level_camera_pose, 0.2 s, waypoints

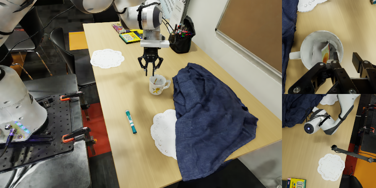R 91 534 667, 5 90 -44, -100 4 -3, 33. Camera 650, 6 72 69, 100 -8 0
R523633417505590456400504497033

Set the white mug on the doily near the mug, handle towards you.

R523636417510581442401514502034
